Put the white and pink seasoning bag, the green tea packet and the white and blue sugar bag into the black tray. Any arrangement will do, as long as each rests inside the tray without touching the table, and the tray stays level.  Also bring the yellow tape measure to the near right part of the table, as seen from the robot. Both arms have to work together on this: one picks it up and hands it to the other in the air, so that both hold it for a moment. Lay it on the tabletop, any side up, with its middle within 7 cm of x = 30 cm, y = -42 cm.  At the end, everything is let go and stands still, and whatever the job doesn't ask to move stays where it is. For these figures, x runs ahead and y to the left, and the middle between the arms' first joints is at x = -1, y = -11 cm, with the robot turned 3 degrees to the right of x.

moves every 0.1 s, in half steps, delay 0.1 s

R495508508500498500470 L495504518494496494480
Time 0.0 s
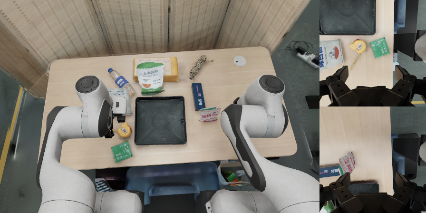C568 R575726324498600498497498400085e575639207 L448726322501600495502495400085e450638208

R491516517500498500470 L492508536487494487480
R484530531500496500471 L484514563477488478481
R475542542500494500485 L480522585468486472495
R477544539498494500500 L483524577470490474500
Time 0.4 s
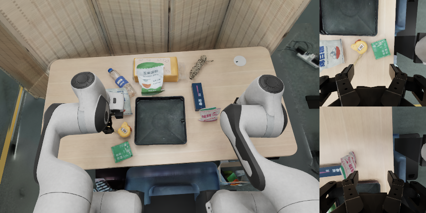C568 R575726325498600499497499400056e575638208 L447726324504600494505494400065e449637211

R473552544496492500500 L480528585466490472500
R469556550496492500500 L482530589464488470500
R473546544498494500500 L485520573470492474500
R469548550498492502500 L481520581470490472500
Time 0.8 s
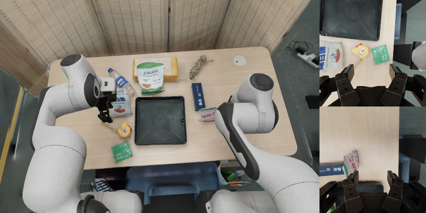C568 R571733331500600500501500400055e575635216 L444729336519596480511477403065e447631236

R468550556498492502500 L480520587468490470500
R471542548498494502500 L485516573474492472500
R468548552496494502500 L479518581472490472500
R466552556498492502500 L480522589470488470500
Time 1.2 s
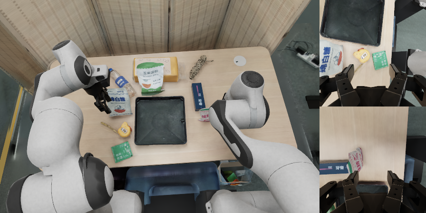C568 R569738336500600501504501400055e575633224 L442731345531590470514465407065e445631254

R469546550498494502500 L483516575474492472500
R469548550498494502500 L478522583474492472500
R469548548498494502500 L478528589474490470500
R473542544498494502500 L483524581476492472500
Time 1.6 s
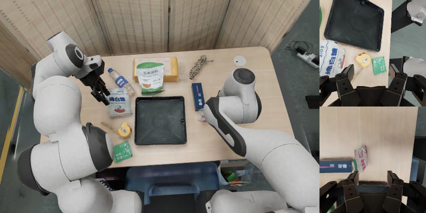C568 R565743342501600501507501400055e574631233 L439733355543582462515452414065e443637273

R475538540498494502500 L478532585476492472500
R477536537 L478538589476492472500
R480532533 L478542591476490472500
R480528529498496502500 L480546589478490476500
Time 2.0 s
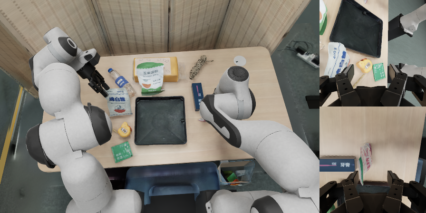C568 R563748348501600501509500400055e574630242 L436737367556569455512439422065e438649293

R482526525 L483548581479492481500
R484522523 L487542569483494485500
R487520521 L492532560485494487500
R489518517 L497518544489496489500
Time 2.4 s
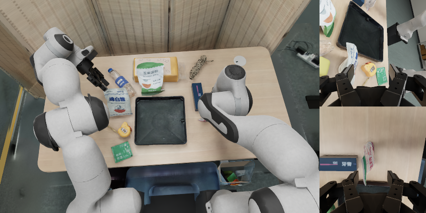C568 R561750350500600500510500401055e573631246 L433745376564560452509432428065e432664306

R489516515500496502500 L498512536491496491500
R489516513 L498510530493496491500
R489516513 L498508528492496493500
R489516513 L498510526492494493500
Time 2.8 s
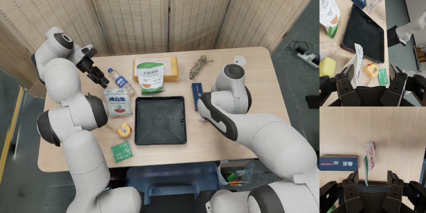C568 R561751351500600500511500401055e573631247 L432747381566556450508429430065e428673311

R489516513 L498510524492496493500
R489518515 L501510522492496493500
R489518515 L501510522493496491500
R489518515 L501510520494496494500
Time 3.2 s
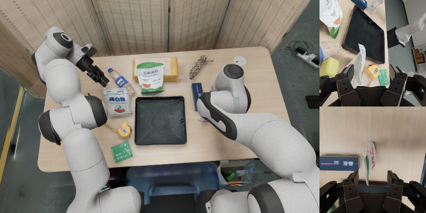C568 R560752352500600500511500401055e573631248 L432749383567554450508427432065e426678313

R489516513 L501506514494496494500
R489514511 L501504510496496496500
R491512509 L503498508496496496500
R491512509 L504496506496496496500
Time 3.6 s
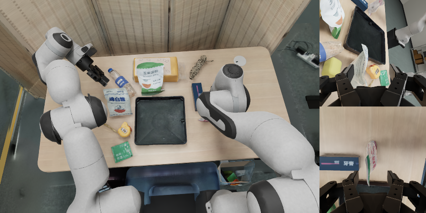C568 R560752352500600500511500401055e573631250 L431750384568553450507427432065e425682314

R493510508 L506496506496496496500
R494508506 L504500504
R496506504 L502504502
hold
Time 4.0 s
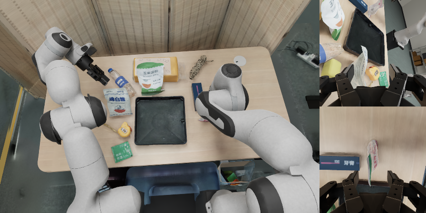C568 R559754353500600500512500401055e573631251 L432749385570552450507426433065e425683314

hold
R498496498
R500496498
R500496496 L500496500
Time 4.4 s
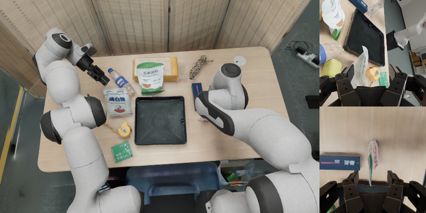C568 R559754354500600500512500401055e573631252 L432750385570551450507426434065e424684314

R500496496
R500496496
R500498496
R502498496
R502498496
R502520502 L511520491
R502542506 L521542483500496500500
R501568508 L534564470
R502592506 L545578461502494500500
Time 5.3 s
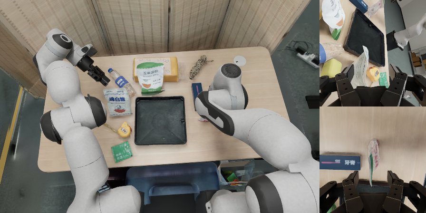C568 R559755354499600500512500401055e573631253 L432751385570551450507425434065e424684314

R502594504 L545568453
R504586504 L541552451
R504564504 L531530456506500500500
R504546504 L523516463508502501500
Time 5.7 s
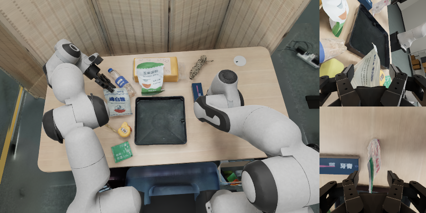C568 R559765354499600500512500401055e572632261 L438763381572549451509423436065e427681314

R504528504500500498460 L512504473508502501460
R504516504500500498460 L507500480508502501460
R504510502500500498460 L503498484510502503460
R506508502500500498460 L503500488510502503460
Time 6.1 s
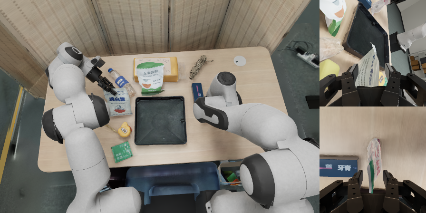C568 R558770354499600500512500401032e572633264 L440765378572549451509423437043e429678313

R506508502500500498475 L503500488510502503464
R506506502500500498486 L503500488508504501476
R504506502500500498488 L501504486506502502488
R504506502500500498488 L501504486502502502490
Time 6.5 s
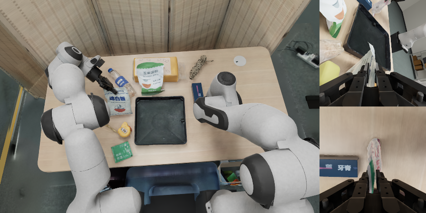C568 R558770354499600500512500401012e572633264 L440764379572550452509425434009e429676312

R506488502500500498488 L499480486500502502491
R506468502 L499456490498502502492
R504436502 L499414492498502500492
R506406502 L496374494
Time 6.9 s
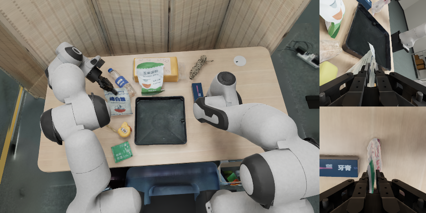C568 R558770355499600500512500401011e572633264 L441763378572552453509426433008e430673311

R506396498 L497386492
R506402494 L497414490494500500492
R507420490 L497452490490500501492
R507440486 L499478488488500501492
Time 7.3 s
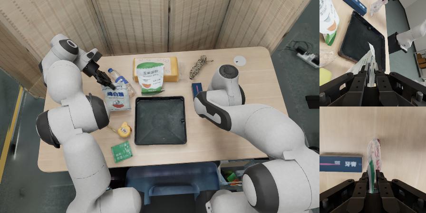C568 R558759356499600500512500401011e572632258 L441750378571554455509429430008e431667308

R505454486 L499488488486500499492
R505460488 L499488490488500501492
R505460490 L496488494490500501492
R505458490 L494490500494500502492
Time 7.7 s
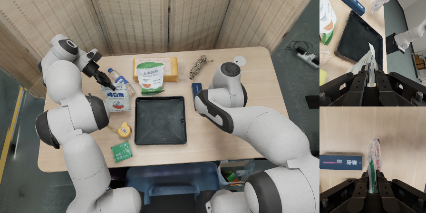C568 R558755356499600501512501401011e572631255 L441749377572552453509427432008e431666307

R505456490 L494492504
R505462490 L493494508
R505466490 L495498508
R505472490 L498502506
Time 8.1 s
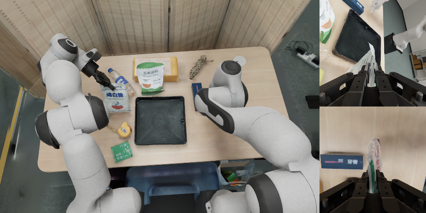C568 R558753356499600500512500401011e572631253 L441747376571552452510425434008e431666307

R505474490 L500506504
R505476490 L502508502
R505476490 L502506502
R505478490 L502504502
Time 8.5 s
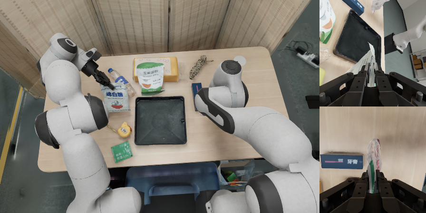C568 R558752356499600500512500401012e573631253 L440747377571552452509426434008e430667307

R504482494
R504490496
R502500498
R502506498
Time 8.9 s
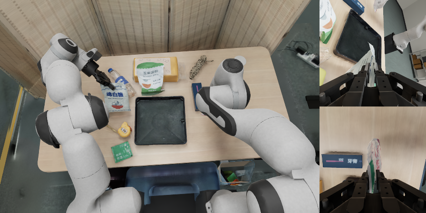C568 R559748355500600500512500401012e573631250 L440748377571551452509426434008e430668308

R502508498
R500508498
R500508498
R500506500
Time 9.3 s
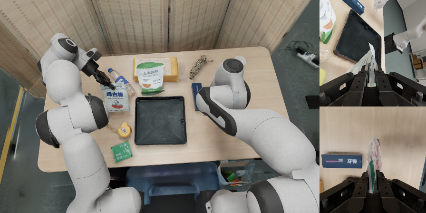C568 R559749355500600500512500401012e573631250 L440748377571551452509426434008e430668308

R500504502
R500504504
R500502504
R500502504
R490502505500490500490 L512498497
R480502507500482500490 L524498496
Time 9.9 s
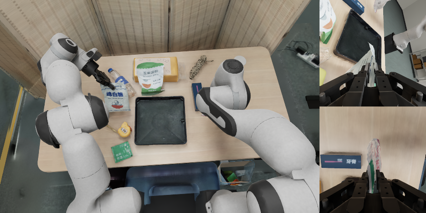C568 R559749354500600499512500401012e573631250 L440748377571551452509426434008e431668308

R463502510500468500490 L547496493
R447502510500456500490 L565496490
R437502514500450500490 L585496490500500500492
R431504517500446500490 L597494488
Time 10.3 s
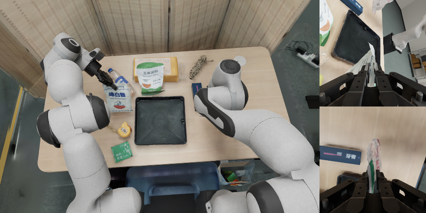C568 R556749354500600500527500404012e572631250 L445748377570550450508425435008e432667308

R431504519500446500490 L603492489
R432506522500446500490 L603490487504496500492
R432506522500446500490 L601490487504496500492
R434506522500444500490 L599490487504494500492
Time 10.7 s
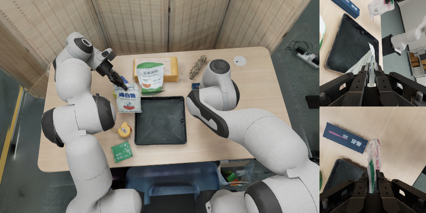C568 R547749354500600500552500415012e571631251 L458748376569550448506424435008e437664307

R432504522500444500490 L599490487504494498492
R432504522500444500490 L599492487504492498492
R432504522500446500490 L597492486504494500492
R432504522500446500490 L595494486504494500492
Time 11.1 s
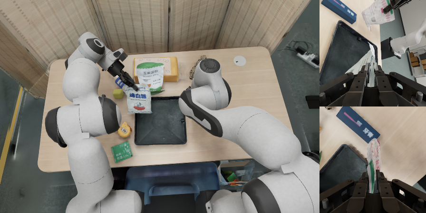C568 R540749355500600500572500430012e570631254 L470747375568550447505424435008e441661305

R433504520500446500490 L583498488504494500492
R433504520500444498490 L573504489504492500492
R433504520498444498490 L553516492504492500492
R433504520498444498490 L539526493504492498492
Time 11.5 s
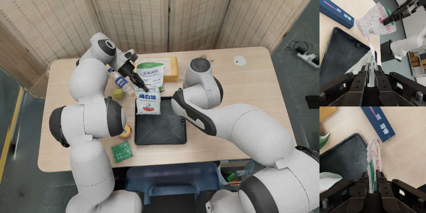C568 R530749356499600500590501456012e568632257 L483748373568551446505425434008e446659304

R433508520498444498490 L524532496504490498492
R435510518498444498490 L518538499504492498492
R439520516498448496490 L514542501504492498492
R443530516498452496490 L514544503504494496492
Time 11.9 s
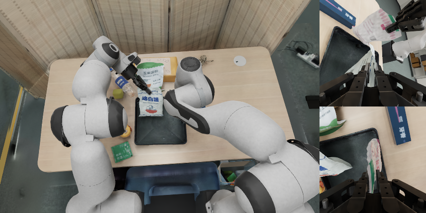C568 R521750357498600500598502482012e566633261 L485752372568551447506424435008e447659304

R457548515498464496490 L514546505504496496492
R469564516500476496490 L514546507506496496492
R481574517500486498490 L514544507506496494492
R487576515502492498490 L514542507506496494492
